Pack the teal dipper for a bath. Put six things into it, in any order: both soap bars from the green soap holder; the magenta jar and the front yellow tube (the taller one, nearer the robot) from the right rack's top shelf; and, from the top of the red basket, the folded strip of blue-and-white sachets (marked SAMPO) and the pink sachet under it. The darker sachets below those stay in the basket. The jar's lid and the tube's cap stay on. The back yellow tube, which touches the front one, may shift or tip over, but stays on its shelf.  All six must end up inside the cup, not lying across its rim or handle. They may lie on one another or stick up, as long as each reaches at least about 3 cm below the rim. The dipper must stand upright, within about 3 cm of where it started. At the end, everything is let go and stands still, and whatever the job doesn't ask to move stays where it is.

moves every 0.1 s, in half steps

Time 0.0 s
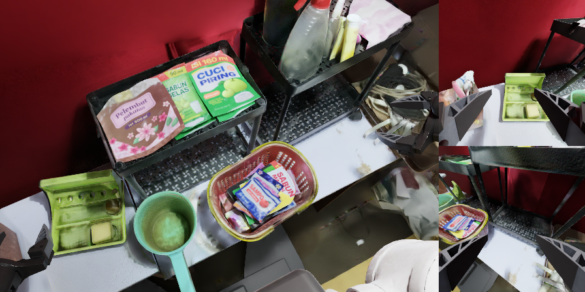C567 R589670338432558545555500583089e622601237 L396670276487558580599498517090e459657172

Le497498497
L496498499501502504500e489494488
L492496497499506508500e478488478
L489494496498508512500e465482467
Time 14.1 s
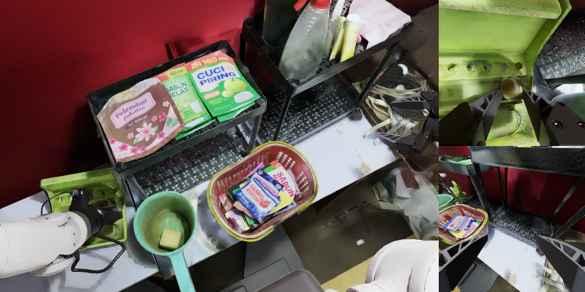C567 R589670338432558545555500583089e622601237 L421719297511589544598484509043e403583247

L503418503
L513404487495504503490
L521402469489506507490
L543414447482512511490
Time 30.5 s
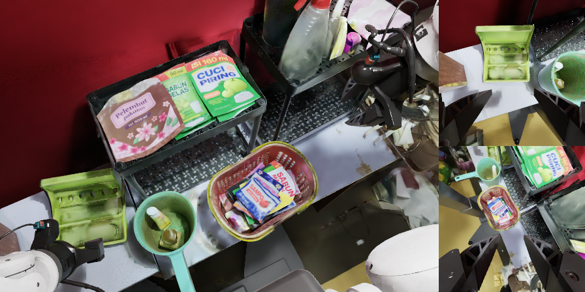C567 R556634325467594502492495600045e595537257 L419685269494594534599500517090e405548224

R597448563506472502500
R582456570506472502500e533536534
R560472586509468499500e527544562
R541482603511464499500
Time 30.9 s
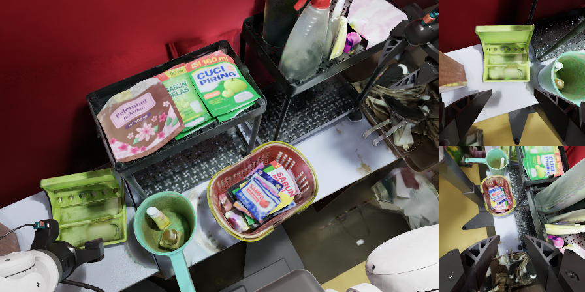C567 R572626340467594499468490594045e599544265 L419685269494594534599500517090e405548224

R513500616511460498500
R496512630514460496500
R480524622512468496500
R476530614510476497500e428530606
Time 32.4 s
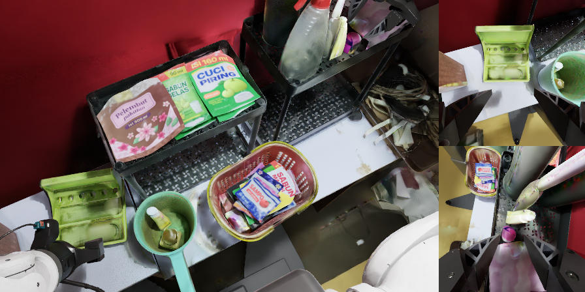C567 R567636374471596499441483579045e586556297 L419685269494594534599500517090e405548224

R501538496
R501534496
R503530497
R503526499
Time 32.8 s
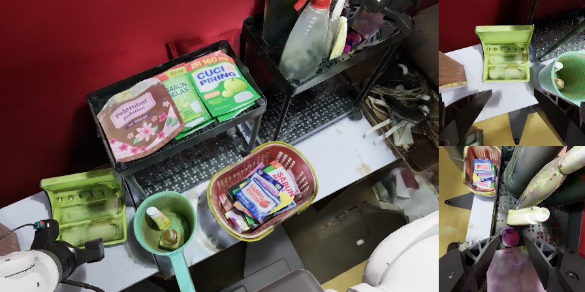C567 R567641374471596499441483579045e586558298 L419685269494594534599500517090e405548224

R501524498
R501516498499500502460
R503508499499500502460
R503504499500500500468
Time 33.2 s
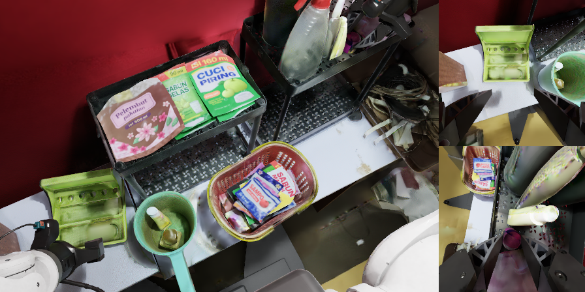C567 R567643374471596499441483579032e586559298 L419685269494594534599500517090e405548224

R503504499500500500469
R503504499500500500469
R503504499
R503504499
R503504497
R503504497
R503504497
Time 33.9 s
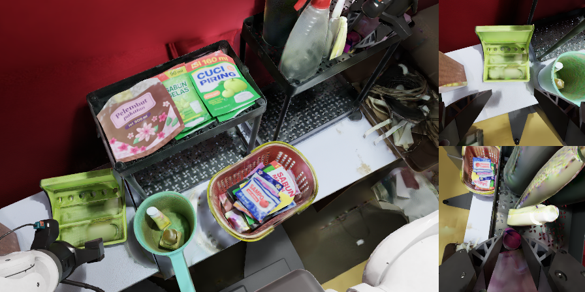C567 R567643374470595499441482579032e586558298 L419685269494594534599500517090e405548224

R503504499
R501504498
R501504498
R503504499
R503504497
R501502498
R501502498
R501504496
R501480496
R502458494
R501426485499502502490
R501408473497504501490
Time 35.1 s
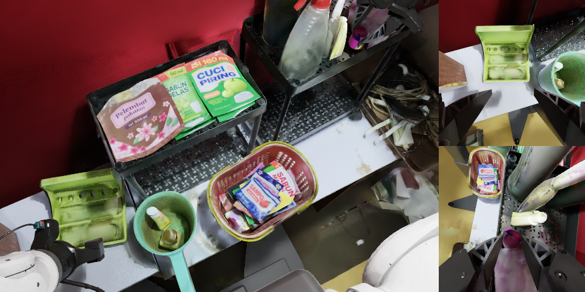C567 R568634370471596496442485580032e588555294 L419685269494594534599500517090e405548224

R509430429492506499490
R518460392485510499490e529444421
R515480376483510501490e522444417
R512486377484510499490
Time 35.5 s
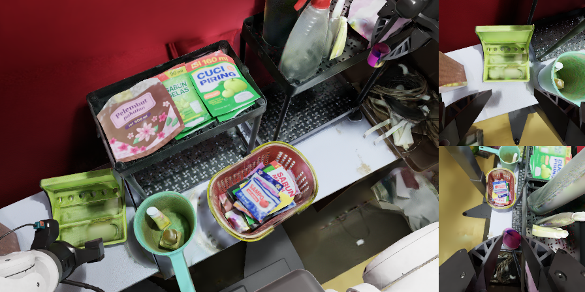C567 R571627349471595488447494585032e592546280 L419685269494594534599500517090e405548224

R486500392488510498490
R465512404491512497490
R439528418495510496490e476458454
R423542429499508497490e470464469
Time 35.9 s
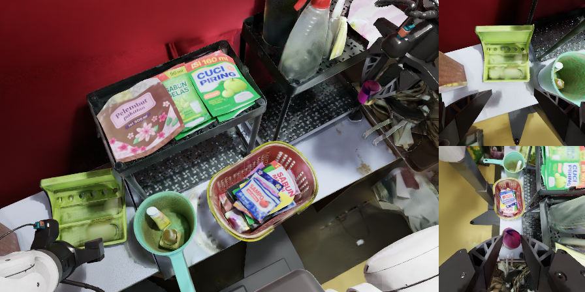C567 R562632331471595486455500589032e591538269 L419685269494594534599500517090e405548224

R410552436499508496490
R398558440499508496490
R393560442501506496490
R393560441502506494490
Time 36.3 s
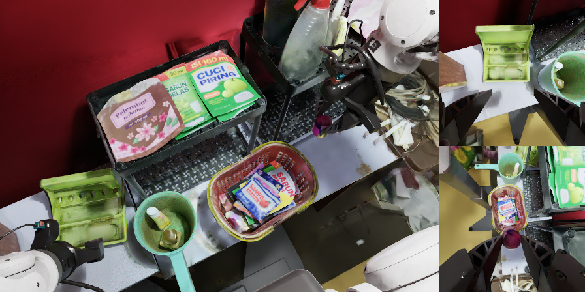C567 R542644320473596489462500593032e585535270 L419685269494594534599500517090e405548224

R393560441500506494490
R393562441499506496490
R393562441501506496490
R393562441502506494490
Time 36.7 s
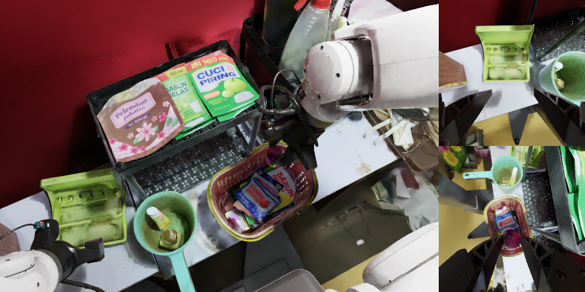C567 R520657310475597493470499595032e575536281 L419685269494594534599500517090e405548224

R393562442500504494490
R393562442500500494490e411534582
R393564449504494495490e390540575
R389564454504490495490
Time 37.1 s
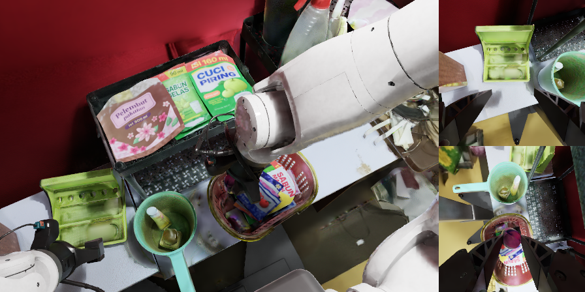C567 R499670299479598495471499596031e556542296 L419685269494594534599500517090e405548224

R388566458507482492490
R384564463509478492490
R390562465507478492490
R395560468507478492490
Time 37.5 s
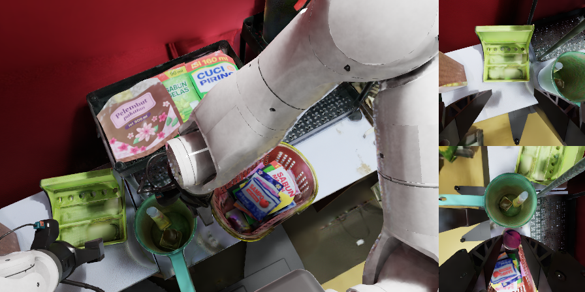C567 R477683293486599497458497591032e529553301 L419685269494594534599500517090e405548224

R421544477506484496490e401538481
R442530484505488497490e431526479
R472514495504494499490
R489502496
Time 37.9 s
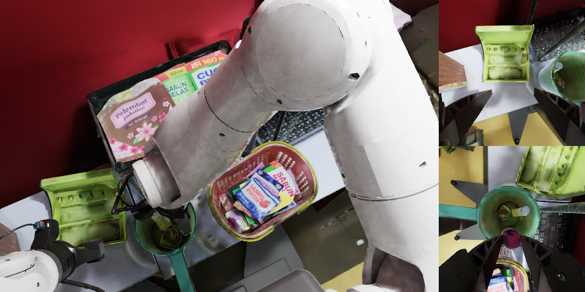C567 R468689290488599500452495588032e517558299 L419685269494594534599500517090e405548224

R496498499
R496498499
R496498499
R496498499
R496498501
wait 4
R500518500
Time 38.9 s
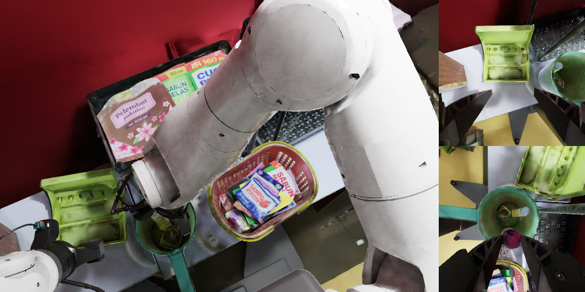C567 R467689290488599500452494588032e516559299 L419685269494594534599500517090e405548224

R500536500
R504562501
R503578503
R506584502
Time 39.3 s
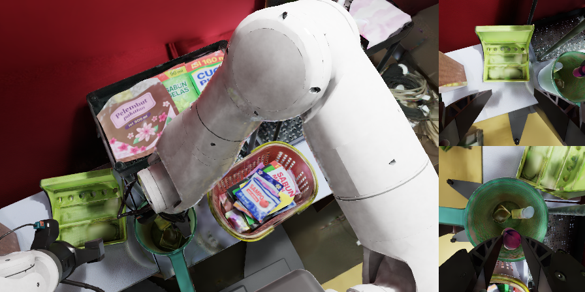C567 R467701290487599500452494588032e512568301 L419685269494594534599500517090e405548224

R504582499
R504572499e468554495
R504562499e471546492
R503550503
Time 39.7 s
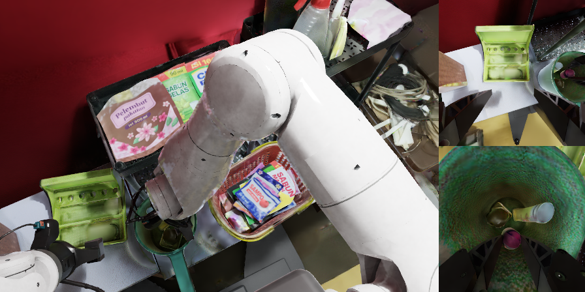C567 R467715290488599499452494588032e507578301 L419685269494594534599500517090e405548224

R504542501
R502524501501500498514
R503510499501500498511
R502502501500500500509
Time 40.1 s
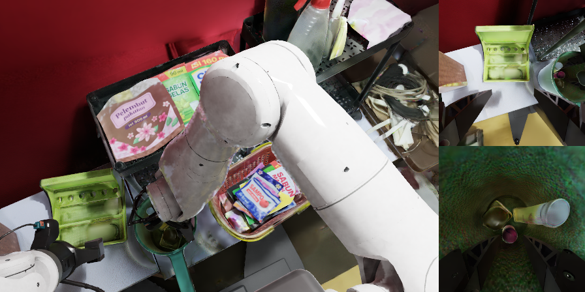C567 R467719291488599500452494588042e505582300 L419685269494594534599500517090e405548224

R503502499
R504502499
R504502499
R504502499
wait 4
R502480501
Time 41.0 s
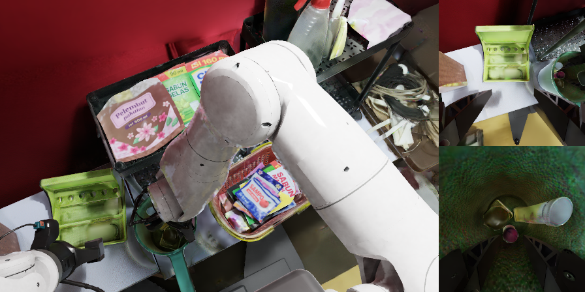C567 R468718290488599500452495588042e506581300 L419685269494594534599500517090e405548224

R504458501
R506422502
R511398499
R516392503500506500500
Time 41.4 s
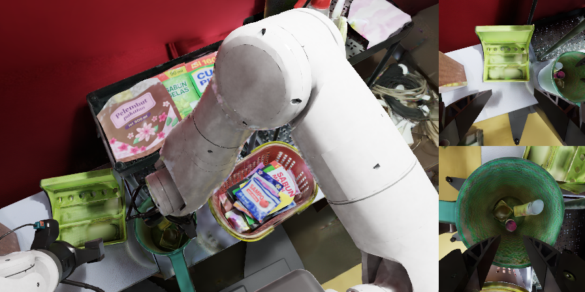C567 R470703290489599500453495588042e511568300 L419685269494594534599500517090e405548224

R524398504498512499500
R542432508499530497515
R555460512499544497515e546458501
R566476512497548497521e545468505
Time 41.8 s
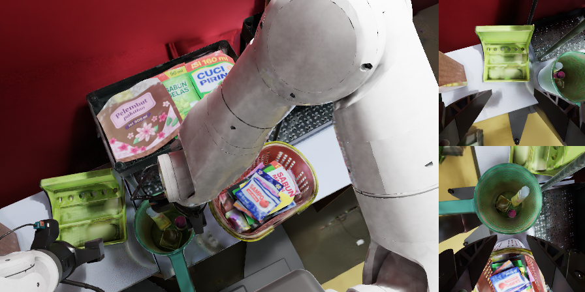C567 R479690292490600501475497597058e521556300 L419685269494594534599500517090e405548224

R566480516497550497514
R567484514497552497520
R565484514497552495513
R566490512497552495510
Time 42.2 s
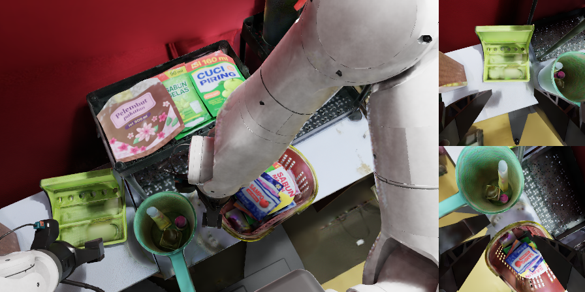C567 R493687295494600502513499599081e531552302 L419685269494594534599500517090e405548224

R563494513497552497500
R564500511497552497500
R561504512497552497500e531492502
R562506510497552497500e529494501
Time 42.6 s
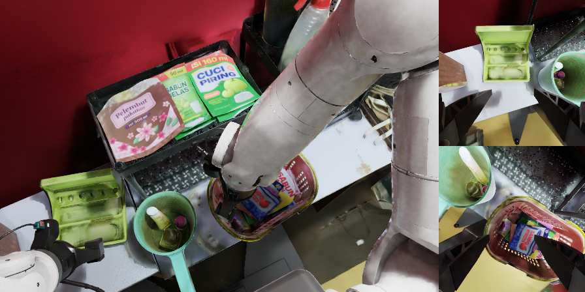C567 R506688297497600501549501587083e539551303 L419685269494594534599500517090e405548224

R561506512497552495500
R556512510497546495500
R549518510499538497500
R537528508499522497500
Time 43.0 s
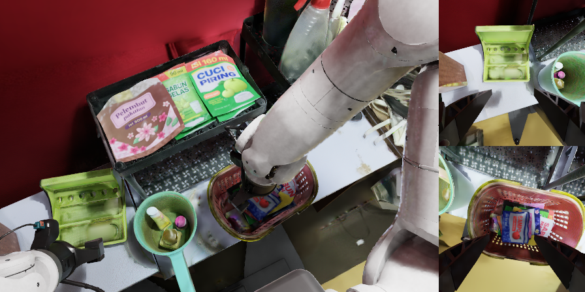C567 R516691299500600500573500569083e545552305 L419685269494594534599500517090e405548224

R525536506498508499500
R511524506
R506508502
hold
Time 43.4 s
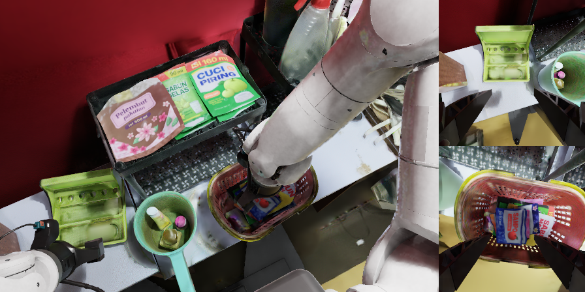C567 R519695300500600500574500567083e545556307 L419685269494594534599500517090e405548224

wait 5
R497520501
R495540503
R499548497
R499544497
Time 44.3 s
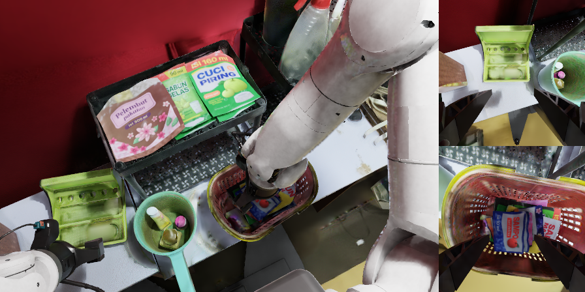C567 R518702300499600500574500567083e543562310 L419685269494594534599500517090e405548224

R501536498
R501528498
R499514497501498498471
R499504497501498498471
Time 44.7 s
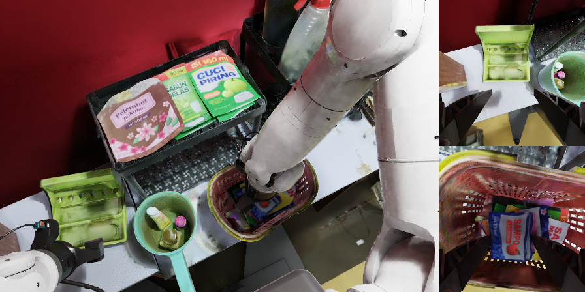C567 R518706300500600500574500567073e541566312 L419685269494594534599500517090e405548224

R498500499500500500482
R500500500500500500483
R500500500500500500483
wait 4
R500480500
R500460500
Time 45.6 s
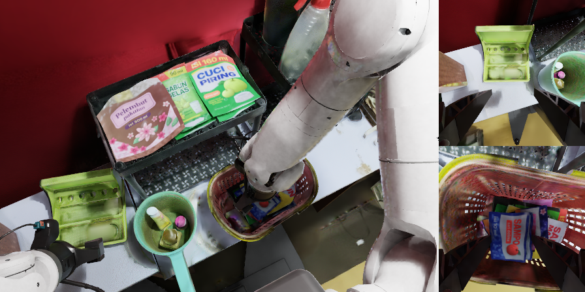C567 R518704300500600500574500567073e541564311 L419685269494594534599500517090e405548224

R498434499
R496420499
R472426495504496506490
R451438488509492510490
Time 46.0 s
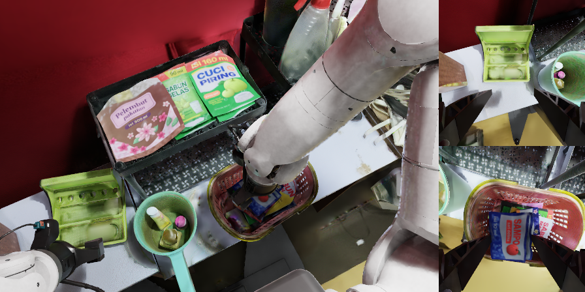C567 R515690300498600502573500568073e544553305 L419685269494594534599500517090e405548224

R420456475514486515490
R395470468517480518490
R384486461516480520490
R382496456516482520490
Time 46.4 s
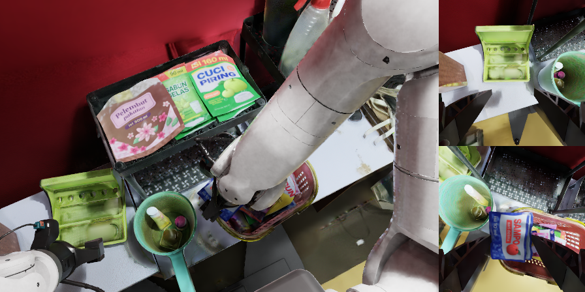C567 R494685295483598514565500576073e537551302 L419685269494594534599500517090e405548224

R385506453515486518490
R383514454513488517490e425552508
R393520455511488517490e432558508
R399520455509490516490
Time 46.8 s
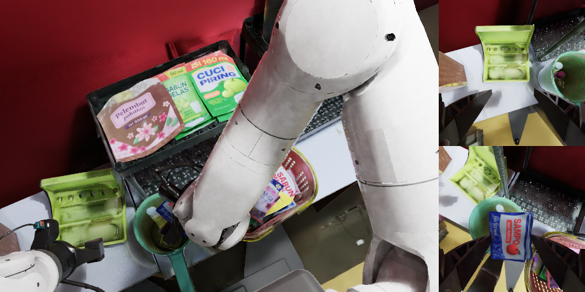C567 R471687287470593522560500580073e522560303 L419685269494594534599500517090e405548224

R429514467507494511490
R449510476506496508490
R476506490e489520502
R492502493e502512507
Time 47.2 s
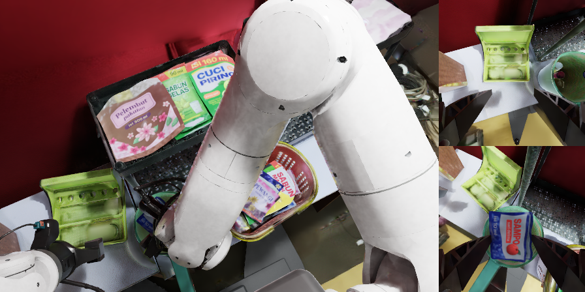C567 R463689283465590525558500582073e515565302 L419685269494594534599500517090e405548224

hold
hold
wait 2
R499526502
R499550502
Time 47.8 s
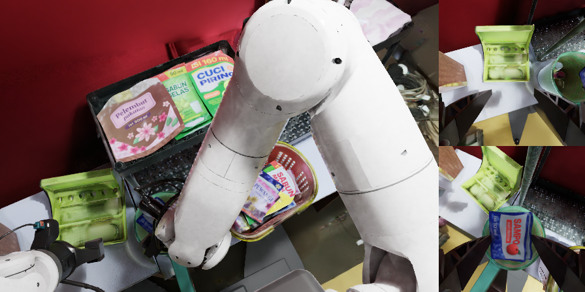C567 R462692283465590525558500582073e514568302 L419685269494594534599500517090e405548224

R504568501
R502572501
R503564499
R503554499
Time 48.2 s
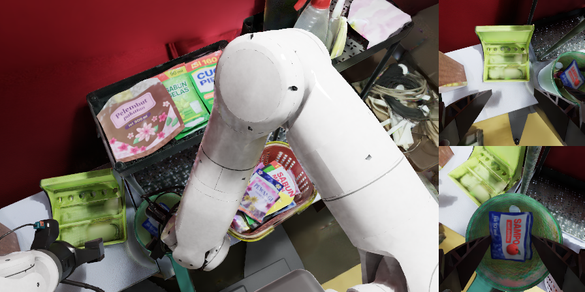C567 R462705283465590525558500582073e509578302 L419685269494594534599500517090e405548224

R500530500500498500514e480516489
R502510501500498500511e487498489
R499500502500500500508
hold
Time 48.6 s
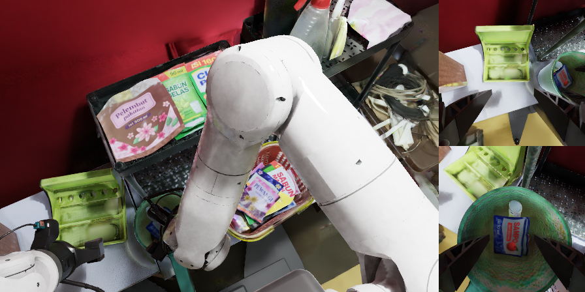C567 R462708283465591524557500582083e507579301 L419685269494594534599500517090e405548224

hold
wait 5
R508480494
R517458489
R534430486499500497500
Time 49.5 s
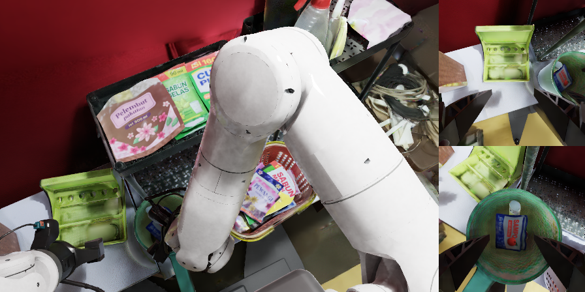C567 R465702282466591524557500582083e510574302 L419685269494594534599500517090e405548224

R549412487497502497500
R578428512491506490500
R605450533485508482500
R617470553484512480507
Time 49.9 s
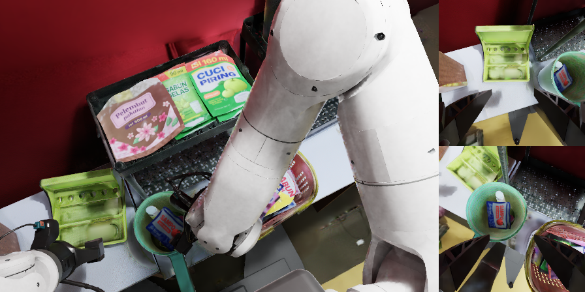C567 R482690285475595517560501580084e525560304 L419685269494594534599500517090e405548224

R619478555484514480507
R622494556482514477500e604470510
R624504559481514476500e590482507
R612518555482516479500
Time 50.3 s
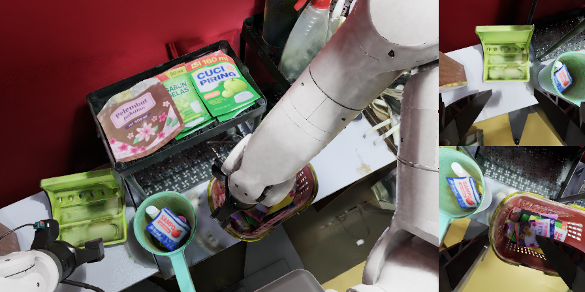C567 R507689295493600504566501575089e543554306 L419685269494594534599500517090e405548224

R600526553487514481500
R567534533493508489500
R538540519497504497500
R515526505
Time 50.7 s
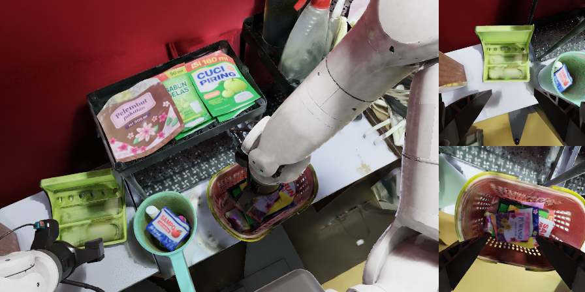C567 R519695301500600500570500572089e548557308 L419685269494594534599500517090e405548224

R506510502
hold
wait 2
R500520500
R500540500
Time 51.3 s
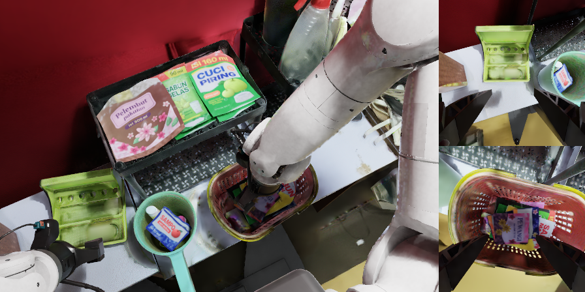C567 R519699301499600500570501571089e547560309 L419685269494594534599500517090e405548224

R501548498
R499546497
R499536497
R501528498
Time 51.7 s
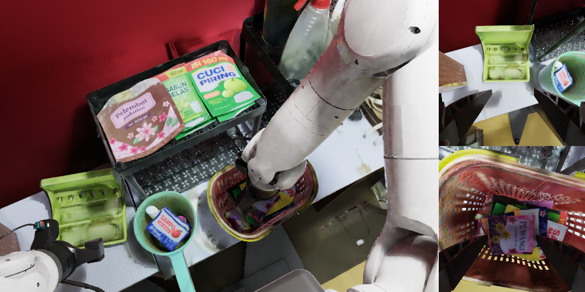C567 R519707301499600500570501571089e544567313 L419685269494594534599500517090e405548224

R500514500501500498476
R500504500501500498476
R498500499500498500485
R500500500500498500485
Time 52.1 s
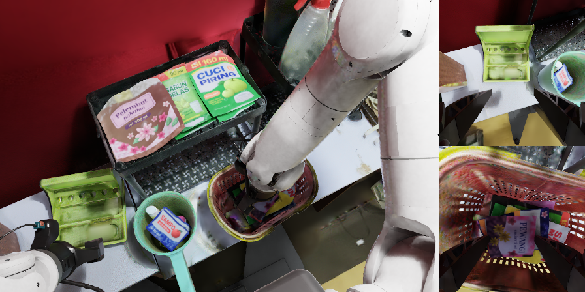C567 R519708301500600500570500571080e543568313 L419685269494594534599500517090e405548224

R500500500500500500485
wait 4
R500480500
R500460500
R497434501
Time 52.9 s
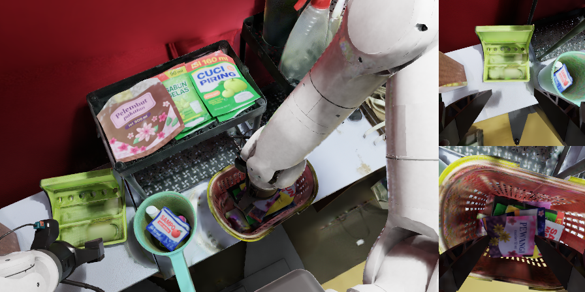C567 R519702301500600500570500572080e545564311 L419685269494594534599500517090e405548224

R496418499
R473424493506498506490
R451436488509494511490
R418454474512490515490
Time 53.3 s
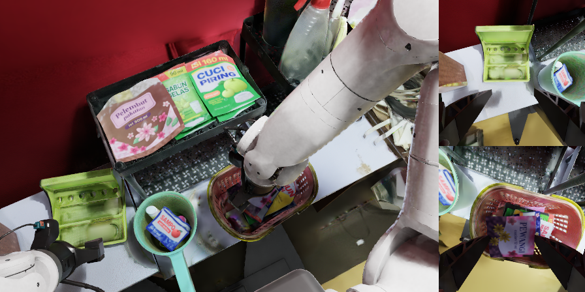C567 R512689300495600504569500573080e547553305 L419685269494594534599500517090e405548224

R392466470517488518490e450484485
R381480458516486520490
R382490456516486520490
R383504452514488520490
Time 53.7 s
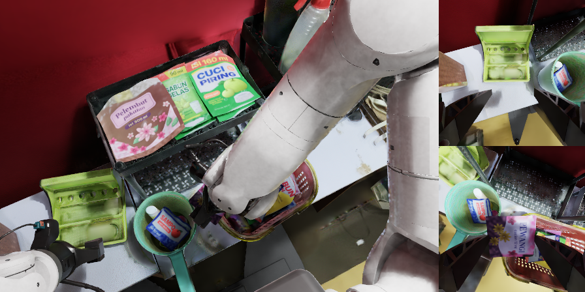C567 R488685293480597517563500578080e535554303 L419685269494594534599500517090e405548224

R383512452513490519490
R391518454511490517490
R398520457510490514490
R426516469507494511490e451548500
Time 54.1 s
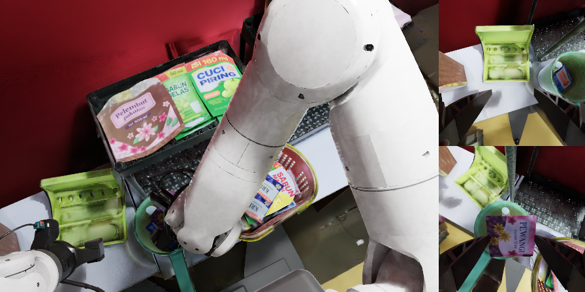C567 R467688285468592523558500581080e519562302 L419685269494594534599500517090e405548224

R448510478506496508490e473540506
R475504487
R490502492
hold
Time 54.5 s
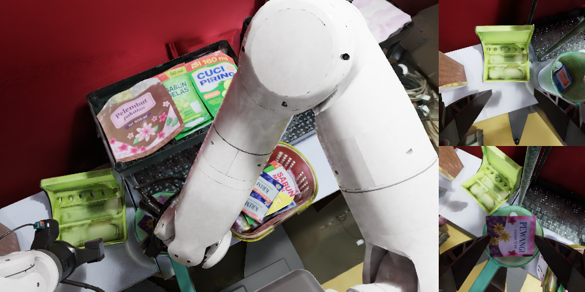C567 R462689283466591524557500582080e516567303 L419685269494594534599500517090e405548224

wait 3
R500522500
R500546500
R504564499
R503566499
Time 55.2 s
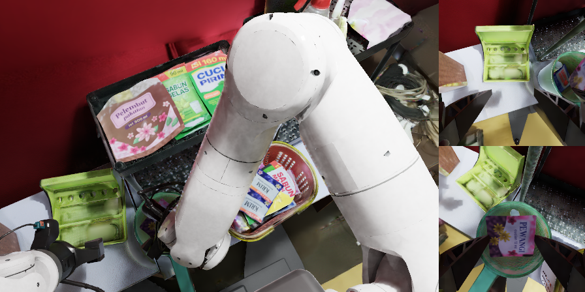C567 R462698283465590524557500582080e512573303 L419685269494594534599500517090e405548224

R503560499
R502552501e470532488
R502528501500500500514e480512489
R502508501500500500510
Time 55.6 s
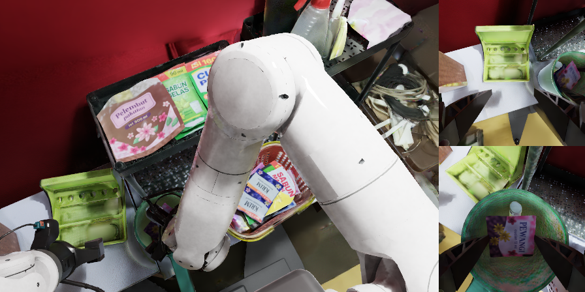C567 R462706283465591524557500582085e507579301 L419685269494594534599500517090e405548224

R502500501500500500508
R502500501
hold
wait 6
R508482496
